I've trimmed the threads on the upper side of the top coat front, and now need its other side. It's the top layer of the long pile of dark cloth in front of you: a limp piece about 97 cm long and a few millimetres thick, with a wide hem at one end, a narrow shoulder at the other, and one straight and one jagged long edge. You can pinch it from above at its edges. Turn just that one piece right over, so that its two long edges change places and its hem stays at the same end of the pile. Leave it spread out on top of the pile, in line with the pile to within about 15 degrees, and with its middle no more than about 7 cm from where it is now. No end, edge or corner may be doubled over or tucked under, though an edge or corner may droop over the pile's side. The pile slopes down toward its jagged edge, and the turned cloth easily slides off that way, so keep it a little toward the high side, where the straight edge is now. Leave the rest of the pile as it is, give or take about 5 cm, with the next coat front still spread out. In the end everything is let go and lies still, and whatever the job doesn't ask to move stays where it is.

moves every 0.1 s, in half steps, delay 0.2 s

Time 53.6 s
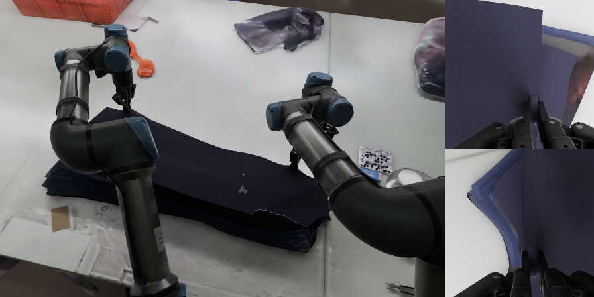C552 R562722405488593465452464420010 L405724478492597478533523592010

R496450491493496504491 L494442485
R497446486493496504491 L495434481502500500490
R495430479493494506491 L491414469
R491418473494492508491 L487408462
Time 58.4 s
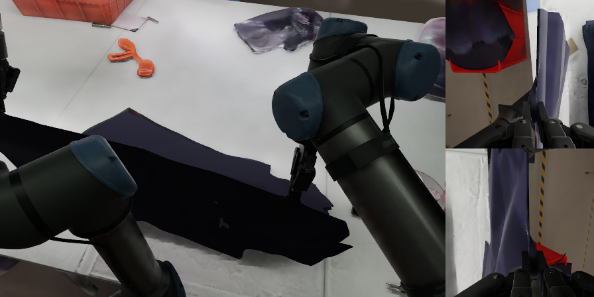C552 R535636326482584448484445418009 L371628381485590459529544585009

R495500495 L498500492
R495500495 L498500492
R497502497 L499500496
R497502497 L499500496
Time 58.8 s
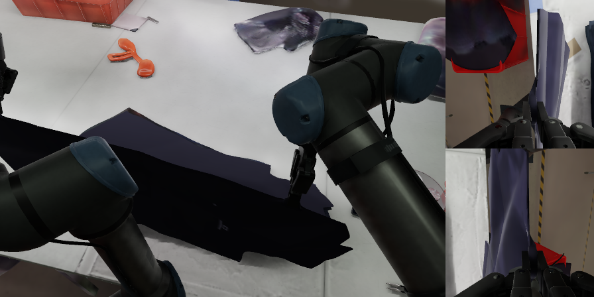C552 R534635324483583448484445418009 L370628379485590458529544585009

R497502497 L499500496
R497500497 L499500494
R497502497 L501500494
R497502495 L501502494
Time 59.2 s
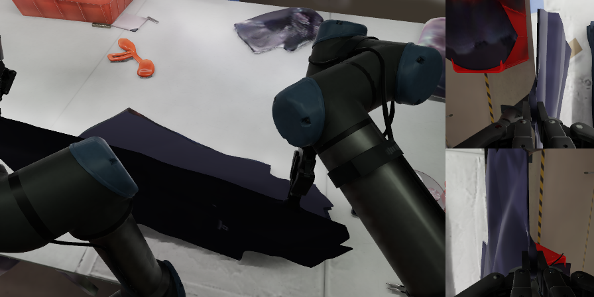C552 R534635323483583448484445418009 L370628378485590458529544585009

R497502495500500502491 L499500496
R497500497 L499500496
R497500497 L499500496
R497500497 L499502494
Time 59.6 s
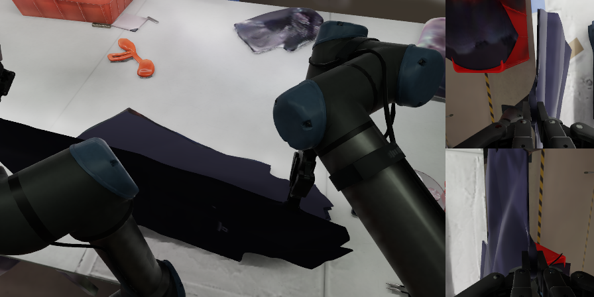C552 R533635322482584448484445418009 L369628377485590458529544585009

R495502497 L499500494498500499491
R495502497 L499500494
R497502497
hold
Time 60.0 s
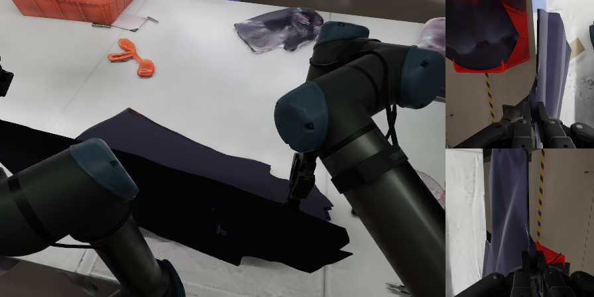C552 R533635322482584448484445418009 L369627376485590458529545585009

hold
hold
hold
hold
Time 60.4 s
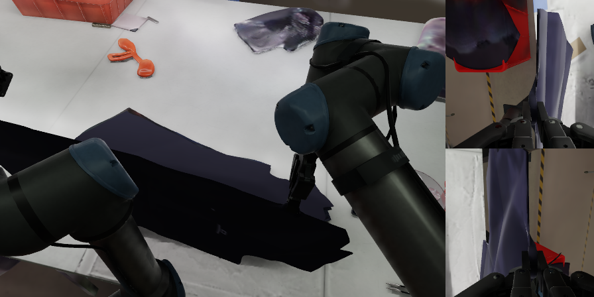C552 R533635321482584448484445418009 L369627376485589458529545584009

hold
hold
hold
hold
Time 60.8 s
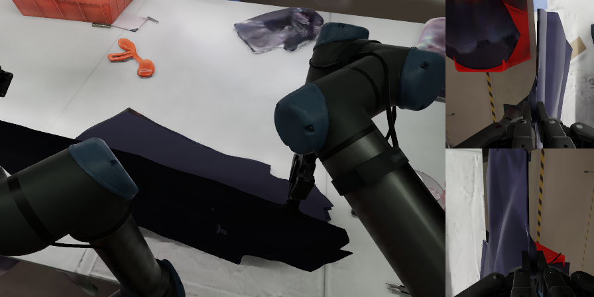C552 R533635321482583448484445418009 L369627376486589457529545584009

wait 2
R501510506 L503510505
R503522512 L505522511
R506530515 L506528515
R509528519 L506526515
R509526519 L506524517
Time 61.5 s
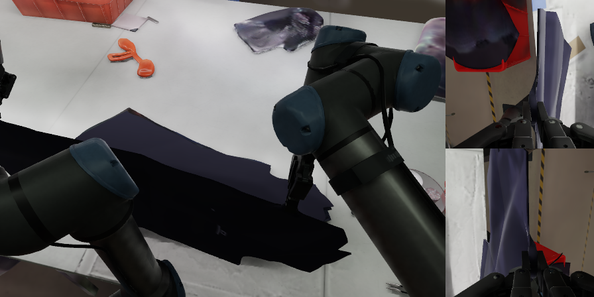C552 R533637322482583448484445418009 L369630377486589457530545584009

R509524520 L507524519
R509524520 L507524521502500501491
R509522519 L507522519
R509518520 L508518523
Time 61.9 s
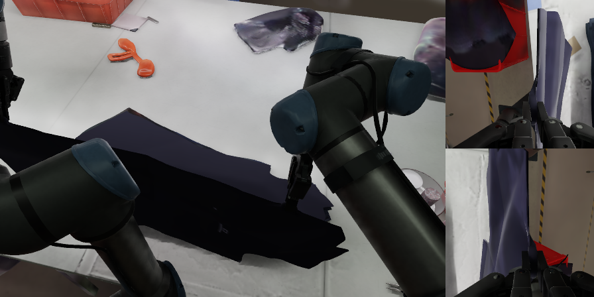C552 R534642326482583448484445418009 L371635380486589457530545584009

R510514524 L508512525
R511512528 L509512529
R511510528 L509510529
R511510528 L509510531
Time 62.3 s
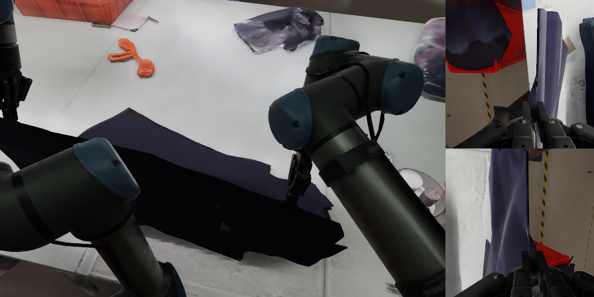C552 R535645329482583448484445418009 L372638384485589458530545584009

R511510528500502498492 L509512531
R510508524 L507510527
R510508524 L508510525
R512508524 L507508527
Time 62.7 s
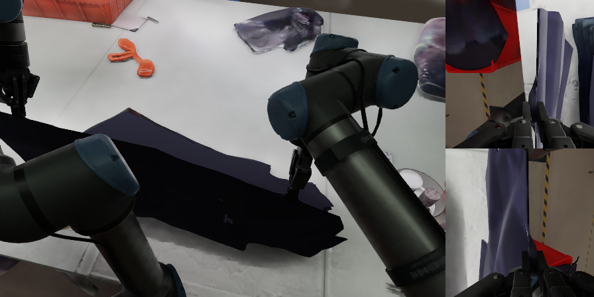C552 R537648334482583448483445418009 L374640389485590458530545584009

R512510526 L509510529
R510510526 L509510531
R510510526498502500492 L511512530502500500491
R510508526 L509510531
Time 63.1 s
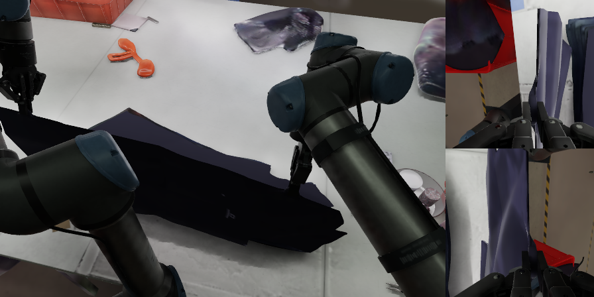C552 R539649338482583447483445418009 L376642394485590458530545585009

R512508526 L509510529
R510508526 L509510529
R510510526 L509512529
R510512524 L509514529502500500491
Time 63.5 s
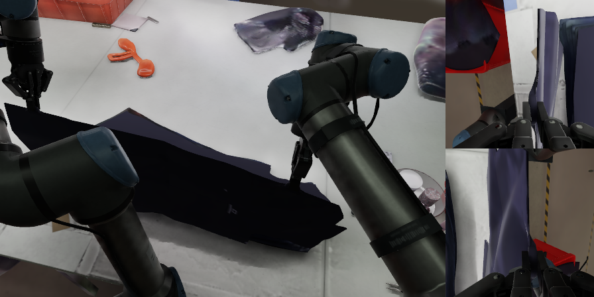C552 R540651343481583447482444419009 L377645400486590459530544585009

R510512524500502498492 L509514529
R510512524 L509514529504500499491
R510512524 L509514531
R511512522 L509514529
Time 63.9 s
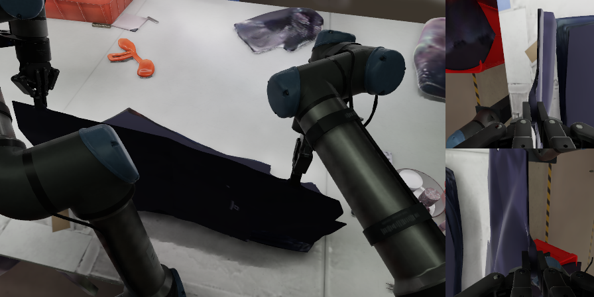C552 R542654347482582446482444419009 L379647405486590459530543585009

R512512524498500500492 L509514529504500499491
R510512524 L509514529
R510514522 L509514529
R509514520 L509516529
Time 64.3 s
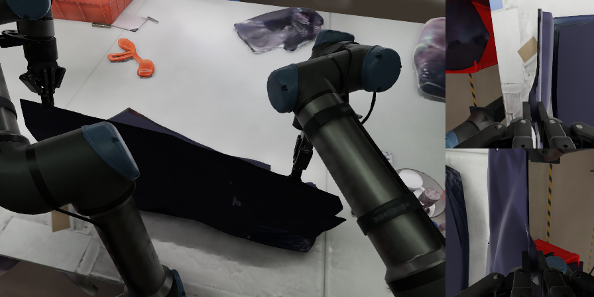C552 R543656352482582446481443420009 L381650410487591461530542586009

R510516522500502500492 L507516527
R510516522 L507518527502500501491
R509516520 L509518527
R509516520498502499492 L509518527504500499491
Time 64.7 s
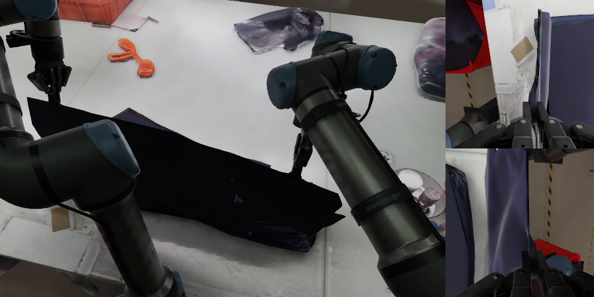C552 R544659355481582445481442421009 L383653415487591461531541586009

R509516520 L509518527
R509516520 L507516527
R509516519 L509518527
R509518520 L508520525
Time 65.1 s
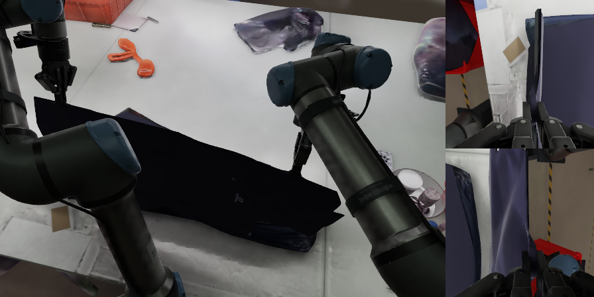C552 R546663359481581444480441422009 L384657419487592462531540586009

R509518520500502500492 L508520525502500500491
R509518520 L508520525
R509518520498502499492 L507518527504500501491
R509518519 L509520527
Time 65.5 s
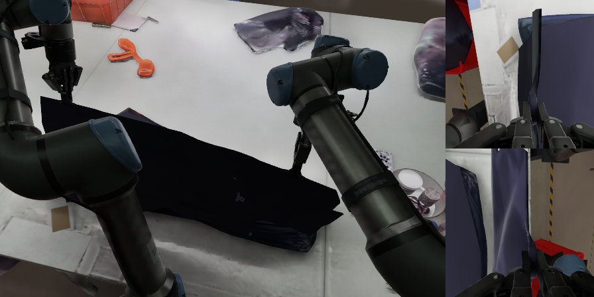C552 R547666362481581444479441422009 L386660423487592463531539587009

R509518519 L508520525
R511518518 L508522525
R509520520500502500492 L506518525502498500491
R509518520 L507520527
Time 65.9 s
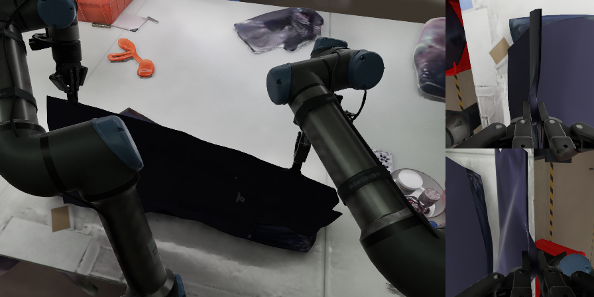C552 R548670365481580443478440423009 L388664428487592464531538587009

R509518520 L508520525504500499491
R509518520500502498492 L508520525
R509518520 L508520525
R509518520 L508520525
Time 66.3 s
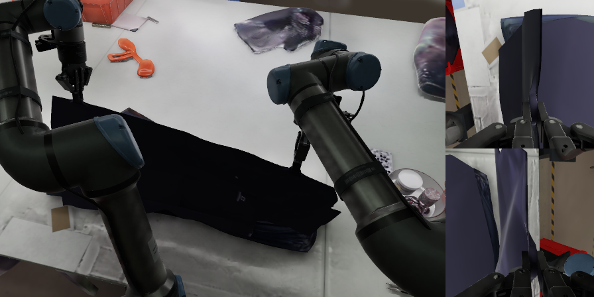C552 R549673369480580443478440423009 L389668432488593465531537588009

R509518520498502500492 L508520525502500500491
R509518520 L508520525
R509518520 L506520525504498499491
R509518519 L506522525
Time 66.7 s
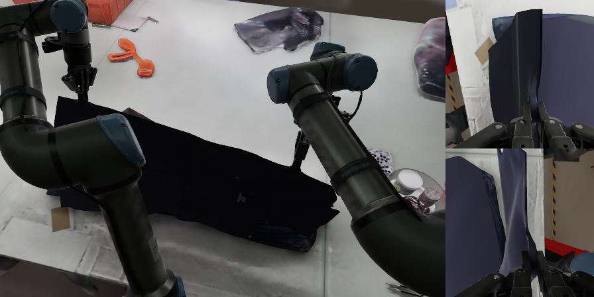C552 R550677372480580443477440424009 L391672436488593466531536588009

R509518520 L508522525
R509518520500502498491 L508524525502500500491
R510518522 L508520525
R509518520 L508520525
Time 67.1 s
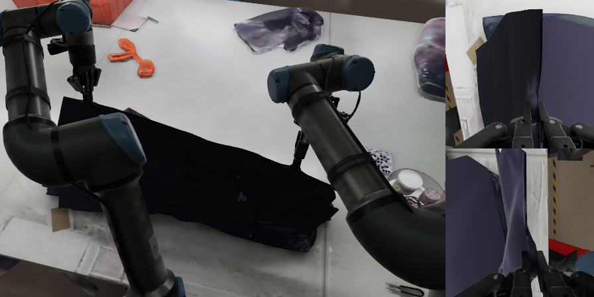C552 R551680375480579442476439424009 L392676441489594467531535588009

R509518520 L508522525502500500491
R509516520 L508522525
R510518522500502498492 L508522523504500499491
R509518520 L508522523
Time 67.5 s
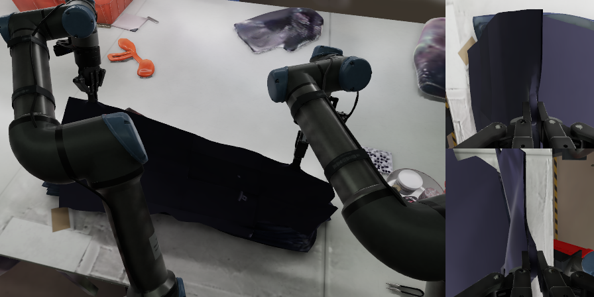C552 R552684379480579442475439425009 L394680445489594468531534589009

R509518520 L508522523
R509518520 L508524525502500500491
R510518522 L508522525
R509520520500502500491 L506522525504500499491
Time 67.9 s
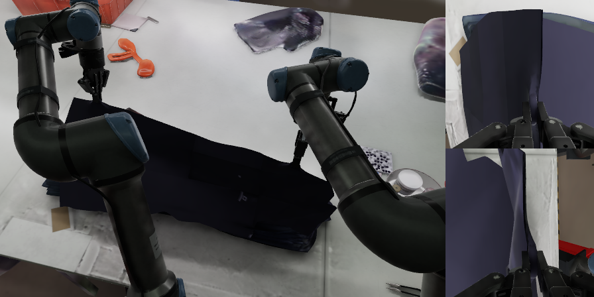C552 R554687382480579442474439425009 L395684449490594469531533589009

R511518520 L506522525
R509518520 L508522525
R509518520500502498491 L508524523502500500491
R509520520 L508522523
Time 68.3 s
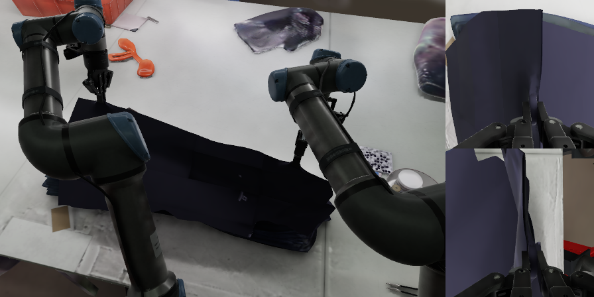C552 R555691386480579442473439426009 L396688453490595470532531590009

R509520520 L508522523504500499491
R509520520 L508522525
R509520519500502498491 L508522525504500499491
R509520519 L508524525
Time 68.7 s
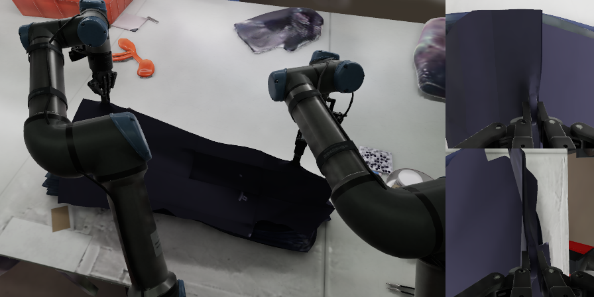C552 R556695389480579442472439426009 L398692457490595472532530590009

R509520519 L508524523504500499491
R509520520 L508524523
R509522520500502498491 L508522523
R509522519 L510524522504500499491
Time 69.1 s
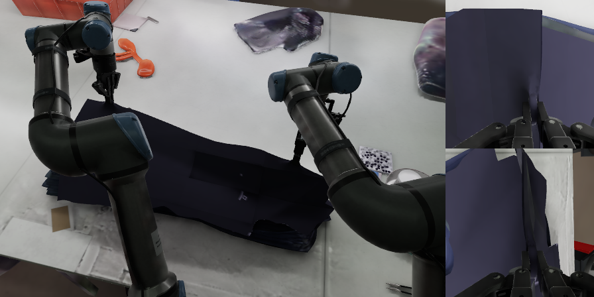C552 R557698392480579442471438427009 L399697461491596473532528590009

R509522519 L510524522
R509522519500502498491 L508526523
R507522519 L508520523
R508522517 L507524521502498500491
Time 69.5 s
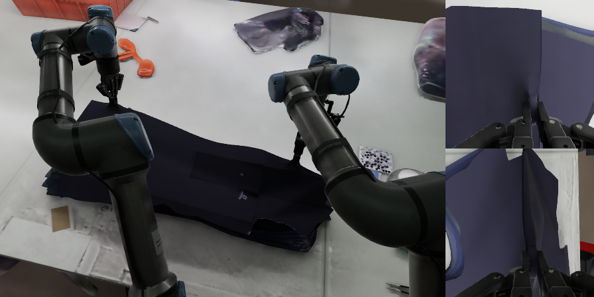C552 R558703395480579442470438427009 L401702465491596475532527591009

R509522519500502500491 L510524522
R508516515 L507518519504500499491
R505516513500502498491 L506518517
R505518511 L506522515
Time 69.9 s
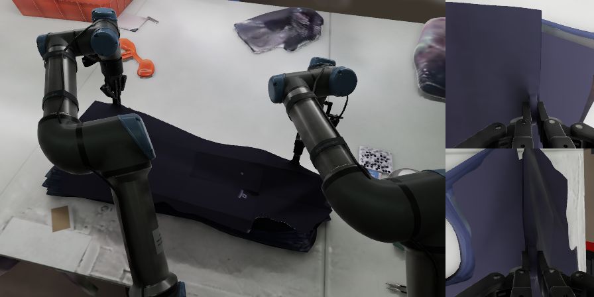C552 R559707398480579441469438428009 L402706468492597475532526591009

R506524515501502498491 L506522517
R506524515 L507528519502498500491
R506524515500502498492 L507526519
R508526515 L507528519504500499491
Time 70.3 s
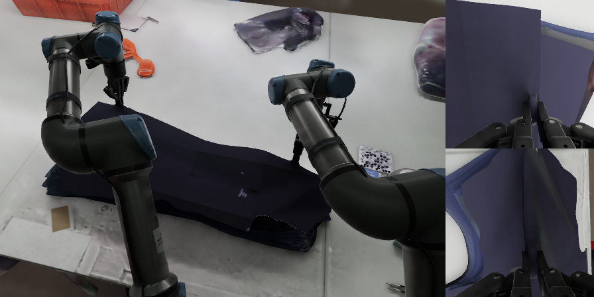C552 R560710401480579442467439428009 L403710471492597476533525591009

R507518511 L506520515
R506518509500502500491 L505522513
R504520509 L505524513
R505526511500504498491 L506530515
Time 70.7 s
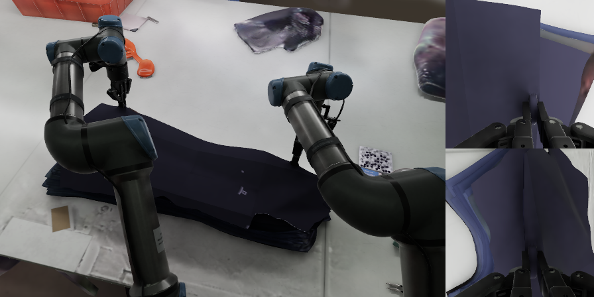C552 R561714403480579441466438429009 L404714474492597478533524592009

R505526511 L506530515
R505526511 L508528515
R504520509 L505522511
R504518507 L505520511
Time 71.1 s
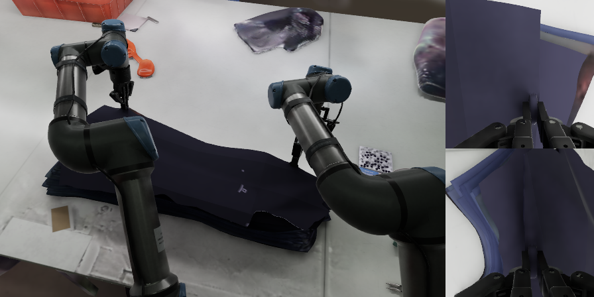C552 R561719404480579442465439430009 L404720476492597478533524591009

R504516507500502498491 L504520509
R504518507 L504520509
R503516505 L504518507
R503514505 L504518507
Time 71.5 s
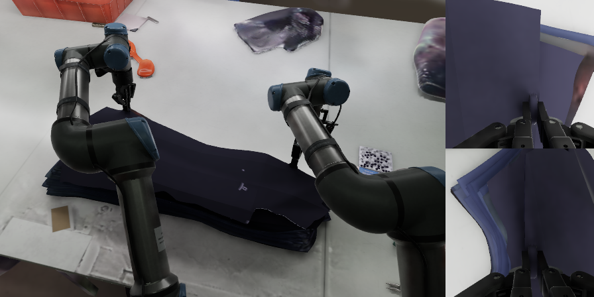C552 R562722406480579442464439430009 L405723478492597478533524592009

R503514503 L504516507
R503514503 L504514507
R503512503500502498491 L504512507
R503512503 L503512505
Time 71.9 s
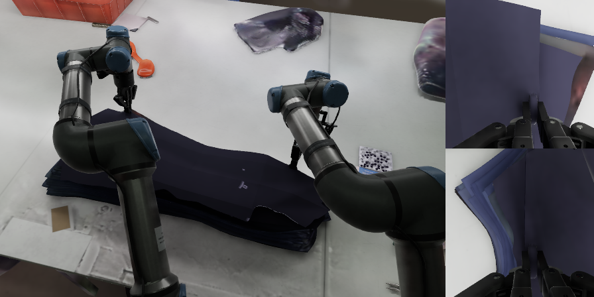C552 R562725406480579442463439430009 L405727479492597478533524591010

R502510501 L503510505
R502508501 L503510503
R503506503 L503510503
R502508501 L503508503
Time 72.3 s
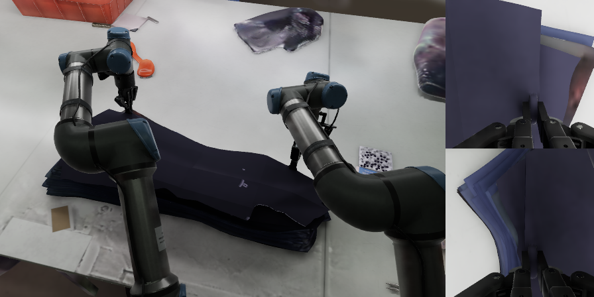C552 R562727407480579442462439431009 L406729479492597478533524592010

R502508501 L503508503
R502506501 L503506503
R502504501 L503506503
R500504502 L503506503
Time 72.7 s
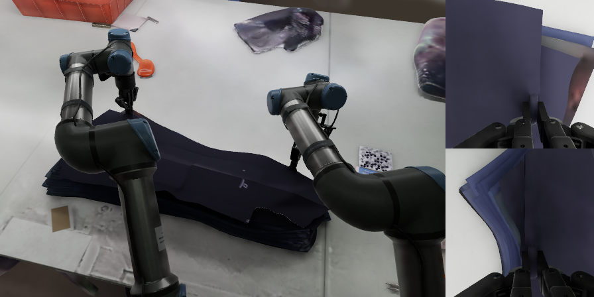C552 R562728407480579441462439431009 L406730480492597478533524592010

R500506502 L503506503
R502506501 L503506503
R503506503500502500491 L502506501
R502506501 L503506503
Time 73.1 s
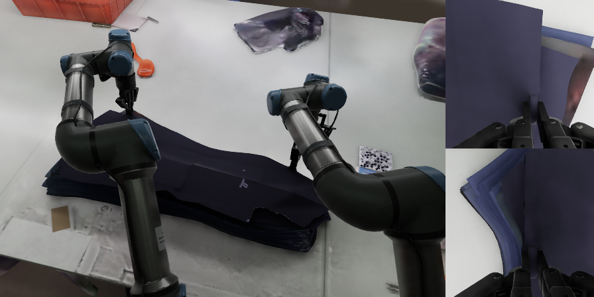C552 R562729407480579441462439431009 L406731480492597478533524592010

R500506502 L503506503
R500504502 L503506503
R500504502 L502506501
L502506501
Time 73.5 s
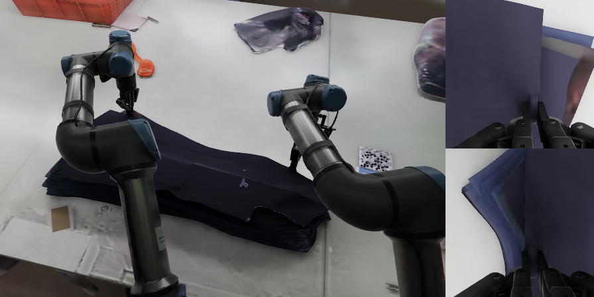C552 R563730407480579441462439431009 L406732480492597478533524592010

L502504501
hold
hold
hold
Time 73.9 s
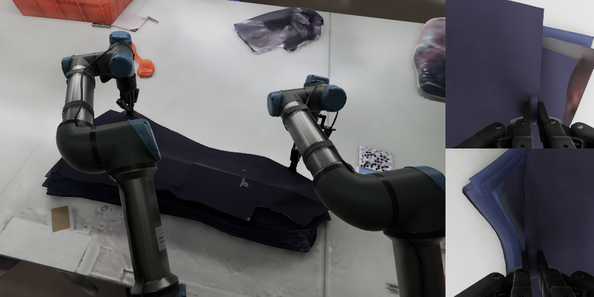C552 R563730407480579442462439431009 L406733480492597478533524592010

hold
R500500502500500500527 L502500501502498500526
R500500502500500500527 L502500501502498500526
R500500502500500500527 L502500501502500500526
R500500500500500500518 L499492502500500500516
R500500500500500500506 L499494502
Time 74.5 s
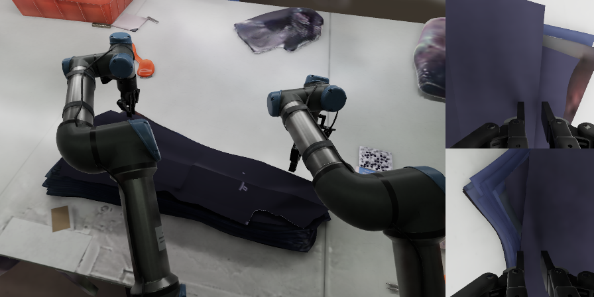C552 R563730408480579442462439431025 L406734480493597478532523592026

L500496500
L500508498
L500504498
hold
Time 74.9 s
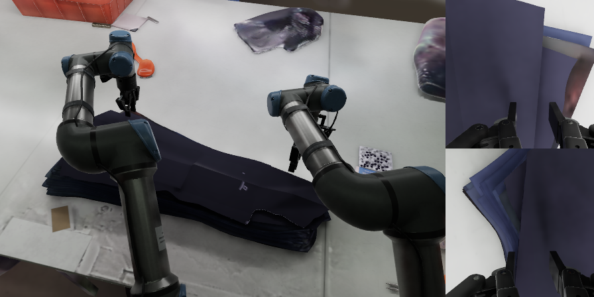C552 R563730408480579442462439431037 L406732481493597478532523592036

hold
hold
hold
R502486501503500497500 L501486504
